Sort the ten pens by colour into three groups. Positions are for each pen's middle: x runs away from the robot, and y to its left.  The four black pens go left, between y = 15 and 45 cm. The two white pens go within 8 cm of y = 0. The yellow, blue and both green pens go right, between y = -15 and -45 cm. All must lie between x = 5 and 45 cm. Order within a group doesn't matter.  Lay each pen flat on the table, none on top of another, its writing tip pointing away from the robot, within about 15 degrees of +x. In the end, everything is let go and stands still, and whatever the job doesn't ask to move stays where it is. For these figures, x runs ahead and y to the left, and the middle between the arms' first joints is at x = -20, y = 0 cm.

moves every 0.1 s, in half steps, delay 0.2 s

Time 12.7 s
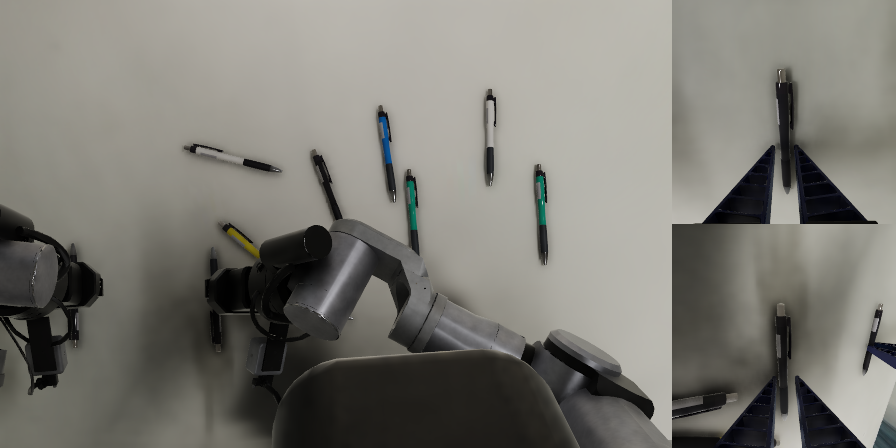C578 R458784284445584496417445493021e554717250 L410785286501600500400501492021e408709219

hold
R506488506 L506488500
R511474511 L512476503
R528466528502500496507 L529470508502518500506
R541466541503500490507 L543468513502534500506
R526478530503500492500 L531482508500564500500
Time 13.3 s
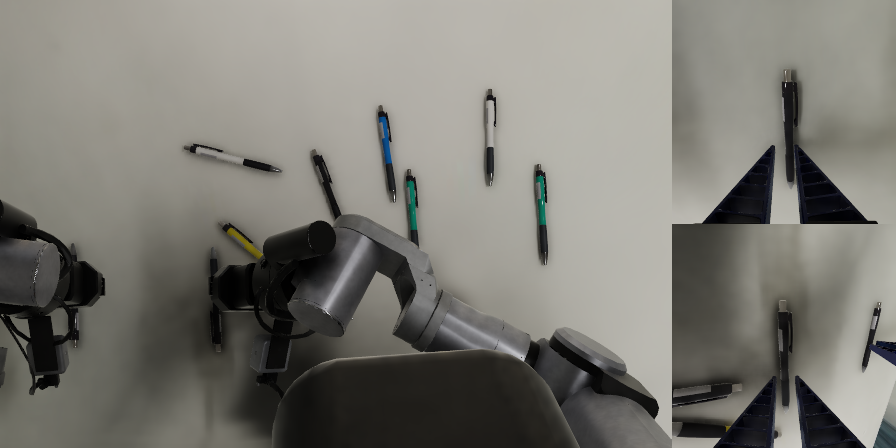C578 R460781285447584496416446493023e555717251 L412783286500600500400500494022e407708219

R503490512e494502496 L510494505500590500500e461462513
Re493506487 L496500500500594500500e459458513
L496500500500594500500
R523494520500502494500 L522494506500570500500
R545488538503500488500 L545486513500544502500
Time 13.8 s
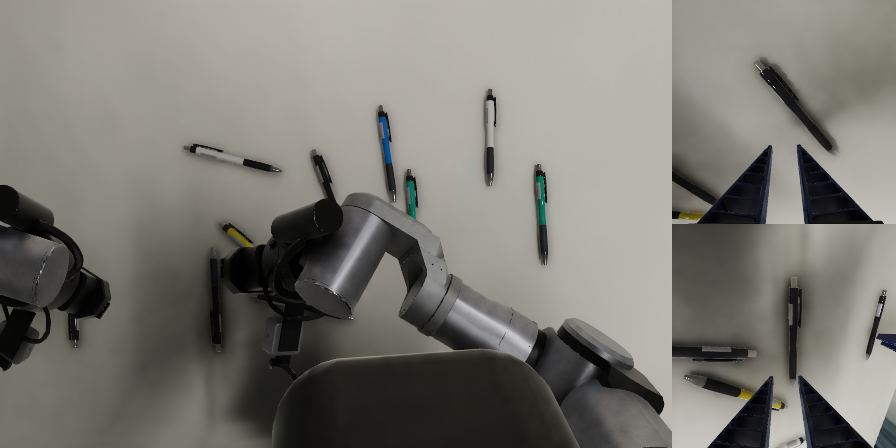C578 R464778290450587497414450492028e557715253 L417779287501600500421501561026e401702223

R554484552505500488500 L561484515502540500500
R550484550505500488500 L561486515502540498500
R550488550503500486500 L559490513500540500500
R550490550503498486500 L563492515500540500500
R554494550503500486500e504486520 L563494515500540500500
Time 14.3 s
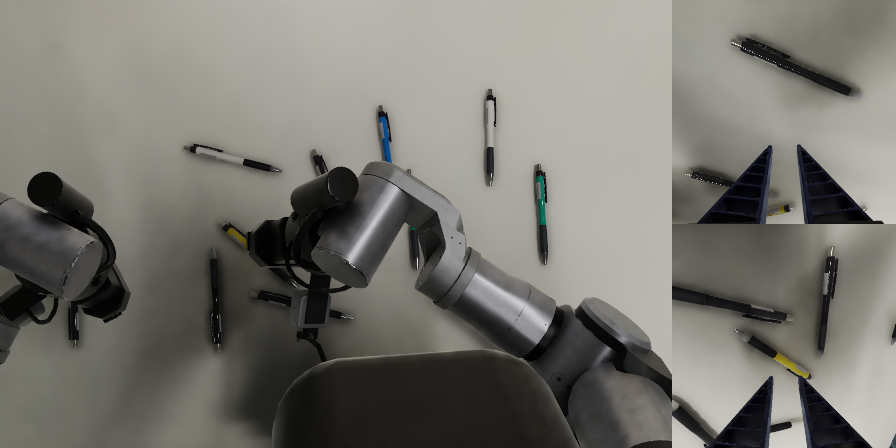C578 R476776299459591499409459491028e560712258 L428776290500600500454501589026e401700229

R554496550503500486500e503488518 L561494515500540500500
R554496550503500486500 L561496515502540498500
R556496550503500486500 L559496515502540500500e517492543
R555498548503500486500 L559498515500540500500e518490548
R555500548503500486500 L561498517500540500500
